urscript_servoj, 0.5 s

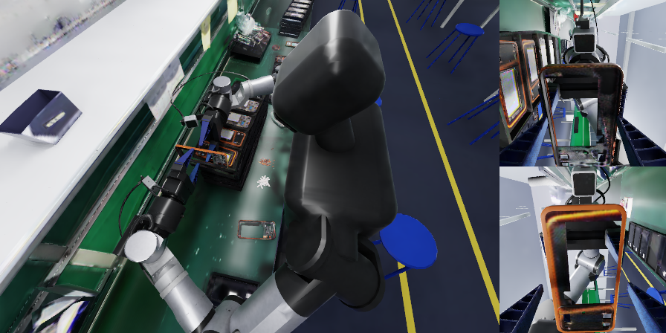R joints -40 -59 32 -94 -155 62 -90, 356 -36 373, 0 100 1, 0 1 -100, 94. L joints -40 47 -23 -93 137 60 78, 377 -6 373, 1 -100 -1, 0 -1 100, 78. Camera 127 285 884, 12 -50 -86, -97 -23 0
servoj([-0.7021, -1.0310, 0.5637, -1.6369, -2.7108, 1.0763, -1.5743]) # right
rq_move(24) # right
servoj([-0.6898, 0.8190, -0.4088, -1.6190, 2.3960, 1.0557, 1.3541]) # left
rq_move(62) # left

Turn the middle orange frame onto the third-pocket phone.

servoj([-0.7161, -1.0138, 0.5744, -1.6301, -2.7030, 1.0767, -1.5710]) # right
rq_move(155) # right
rq_move(163) # left
